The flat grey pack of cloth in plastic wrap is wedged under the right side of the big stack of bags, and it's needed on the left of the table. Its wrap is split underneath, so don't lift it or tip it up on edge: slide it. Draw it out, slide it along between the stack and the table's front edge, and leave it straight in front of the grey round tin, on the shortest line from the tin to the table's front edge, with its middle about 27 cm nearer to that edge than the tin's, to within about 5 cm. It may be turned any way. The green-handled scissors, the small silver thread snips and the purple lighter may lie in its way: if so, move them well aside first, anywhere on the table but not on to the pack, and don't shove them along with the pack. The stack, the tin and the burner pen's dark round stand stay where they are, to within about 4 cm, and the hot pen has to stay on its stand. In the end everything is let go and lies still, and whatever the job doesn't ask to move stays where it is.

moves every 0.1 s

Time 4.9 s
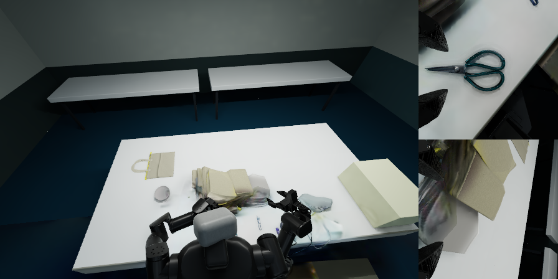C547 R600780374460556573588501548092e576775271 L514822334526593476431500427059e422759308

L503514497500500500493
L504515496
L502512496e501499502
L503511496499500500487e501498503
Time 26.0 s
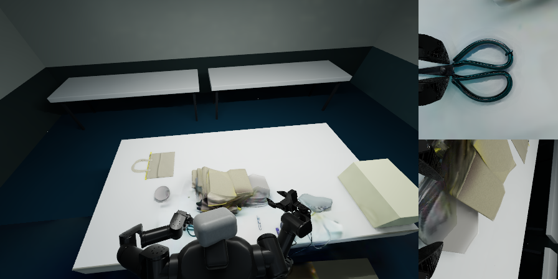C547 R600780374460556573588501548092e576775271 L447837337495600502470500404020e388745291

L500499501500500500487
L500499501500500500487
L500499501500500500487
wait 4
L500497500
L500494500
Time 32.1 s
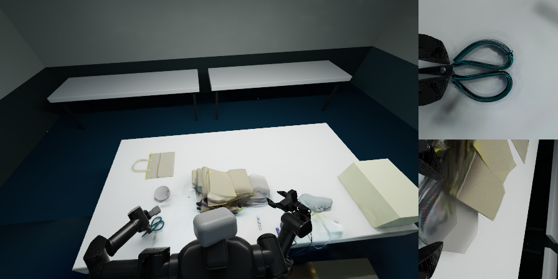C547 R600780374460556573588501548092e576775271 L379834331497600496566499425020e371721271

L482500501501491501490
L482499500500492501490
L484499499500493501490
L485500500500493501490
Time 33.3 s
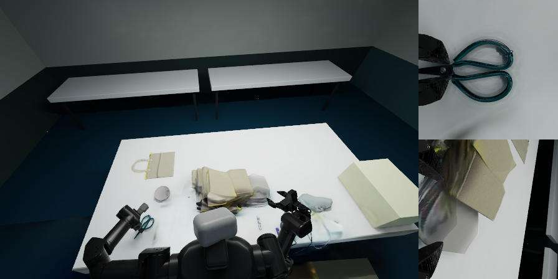C547 R600780374460556573588501548092e576775271 L362834331498600495585500447020e372722272

L484499502500492500490
L485499501500492500490
L487499502501494501490
L488499502501495501490
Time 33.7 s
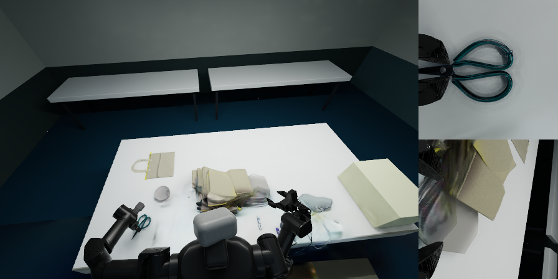C547 R600780374460556573588501548092e576775271 L357834332498600495590500456020e372723273

L485499501500494500490
L484499501500493500490
L483499503500493501490
L484499502500492500490
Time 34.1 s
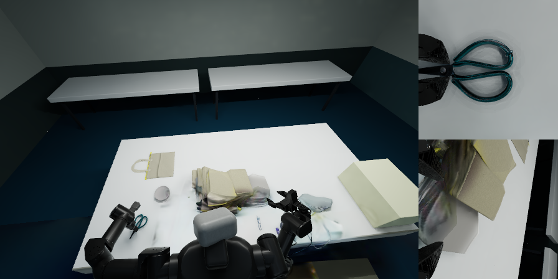C547 R600780374460556573588501548092e576775271 L352834332498600495593499463020e372724274

L486500501500494500490
L486499501500494501490
L485499502500493501490
L484499501500493500490
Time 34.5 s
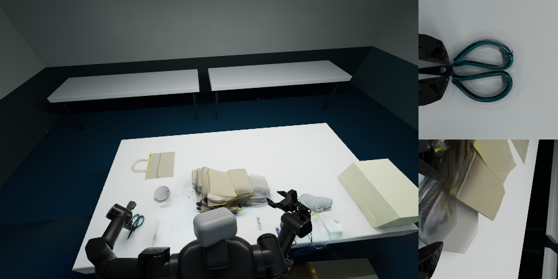C547 R600780374460556573588501548092e576775271 L346834332499600494596499473020e373726276

L484499502500493500490
L484500502500493501490
L485500501500494501490
L485500500500494500490
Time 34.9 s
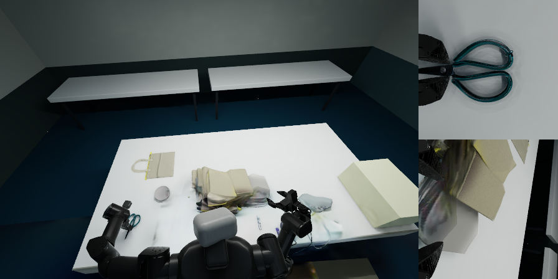C547 R600780374460556573588501548092e576775271 L340834333500600495598499482020e375728279

L484500500500493500490
L484501501500493501490
L484501501500494501490
L485501501500494500490
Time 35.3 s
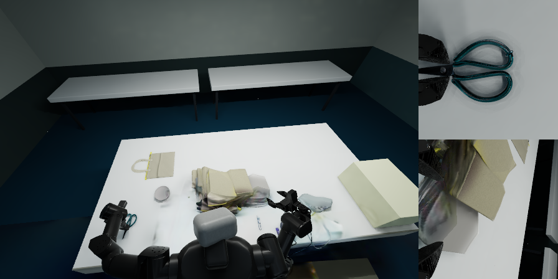C547 R600780374460556573588501548092e576775271 L334835333500600495600500491020e377730283

L484501501500493500490
L490500501500495500490
L490501500500496500490
L487502500500495501490
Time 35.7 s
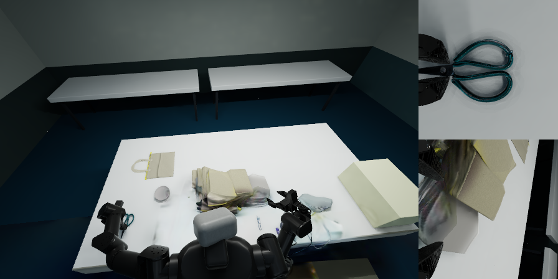C547 R600780374460556573588501548092e576775271 L329835334500600495600499498020e379732288

L487502499500495501490
L494502500
L498502500
L499501499499500500523
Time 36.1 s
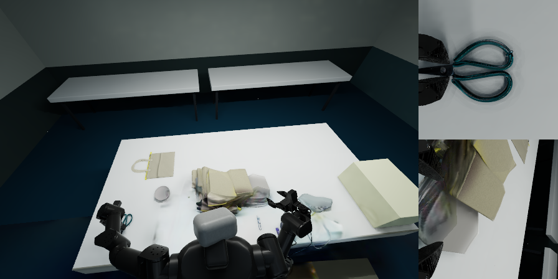C547 R600780374460556573588501548092e576775271 L327836334501600495600500501021e381733291

L499500499500500500523
L498500499500500501519
L499500498500500501508
L499501498
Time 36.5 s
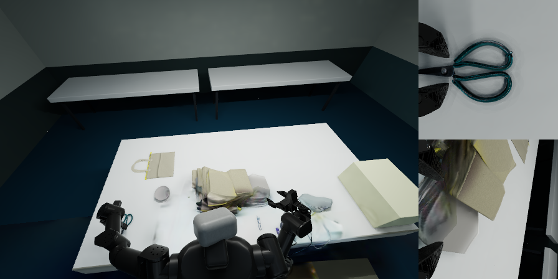C547 R600780374460556573588501548092e576775271 L327836334500600495600500501041e381733291

hold
hold
hold
L501494500
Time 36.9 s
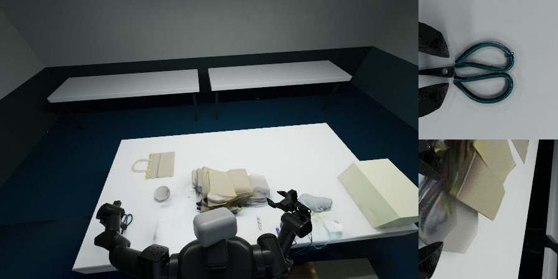C547 R600780374460556573588501548092e576775271 L327836334500600495600500501042e380732291

L500488500
L499490500
L500491500
L501488500
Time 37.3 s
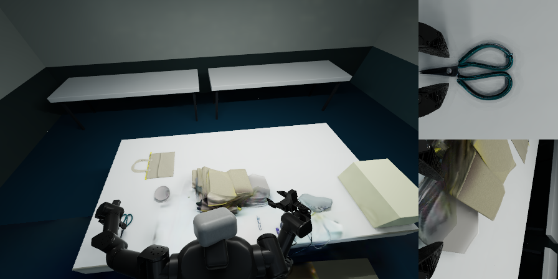C547 R600780374460556573588501548092e576775271 L327831334500600495600500501042e379730288

L499485500
L499487500
L500488500
L501487500
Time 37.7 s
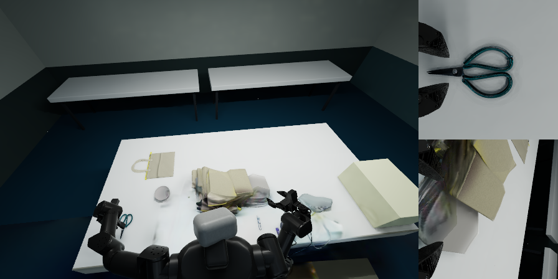C547 R600780374460556573588501548092e576775271 L327826333500600495600500501042e377728286

L500492501
L500497500
hold
hold
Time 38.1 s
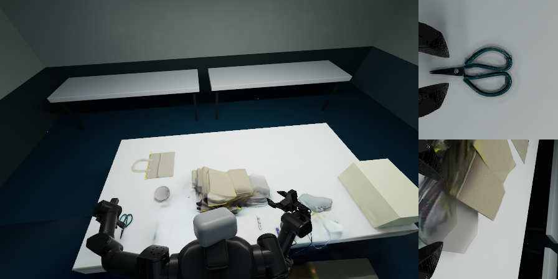C547 R600780374460556573588501548092e576775271 L327825334500600495600500501042e376727285

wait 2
R504501498499500498500e502499498
R516505494498500491500e510497491
R531509488496500481500e520493481
R545511482493499472500e529488473
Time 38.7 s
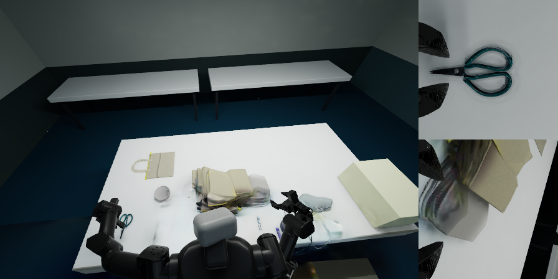C547 R610782371472565571587485548092e582773265 L327825334500600495600500501042e376727285

R553508479491495465500e537482468
R556502479490491459500e543474465
R553495483489487455500e546465464
R542489490488480453500e549457466
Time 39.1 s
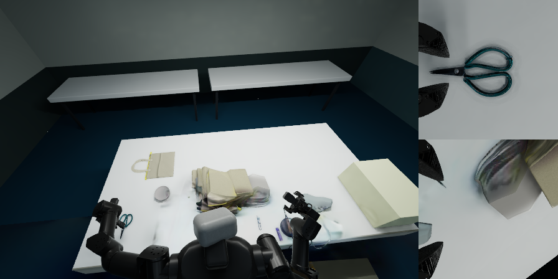C547 R631781365504579562563450560092e597764254 L327825333500600495600500501042e376727285

R524488499487473453500e549449472
R505493506486466455500e547443480
R482504510484460459500e544440490
R464519509483456464500e540439501
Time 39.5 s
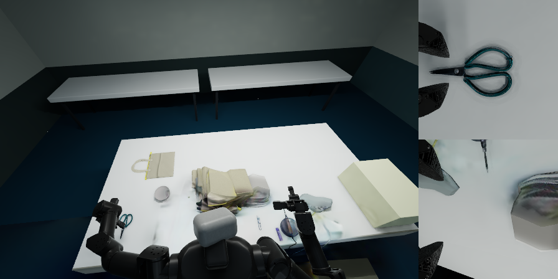C547 R632778370530576558477446581092e618739247 L327825333500600495600500501042e376727285

R446535502481453470500e535441512
R436550488479452476500e529447521
R431559474478453482500e523455528
R434562459477456488500e518463532
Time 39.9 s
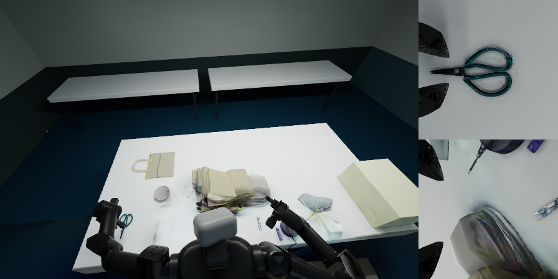C547 R606797364516583553416484551092e630719256 L327825333500600495600500501042e376727285

R439559448477460492500e513472533
R451551444480466495500e508480531
R461541446483472497500e505486526
R474529455487480498500e503492520
